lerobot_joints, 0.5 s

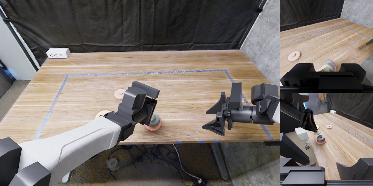R joints -18 87 56 -38 -59 -65, 327 -223 121, 44 76 -48, 87 -50 0, 74. L joints -33 92 54 5 0 0, 371 11 111, 71 -45 -54, -54 -84 0, 23. Camera 15 49 626, 68 -2 -73, -4 -100 -1
{"right_j1.pos": -17.5, "right_j2.pos": 87.5, "right_j3.pos": 56.4, "right_j4.pos": -37.5, "right_j5.pos": -59.1, "right_j6.pos": -65.3, "right_grip.pos": 100, "left_j1.pos": -32.6, "left_j2.pos": 92.2, "left_j3.pos": 54.0, "left_j4.pos": 5.5, "left_j5.pos": 0.2, "left_j6.pos": -0.2, "left_grip.pos": 31}

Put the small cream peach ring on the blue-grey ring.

{"right_j1.pos": -17.5, "right_j2.pos": 87.5, "right_j3.pos": 56.4, "right_j4.pos": -37.5, "right_j5.pos": -59.1, "right_j6.pos": -65.3, "right_grip.pos": 100, "left_j1.pos": -33.4, "left_j2.pos": 92.0, "left_j3.pos": 52.8, "left_j4.pos": 8.4, "left_j5.pos": 0.2, "left_j6.pos": 0.1, "left_grip.pos": 0}
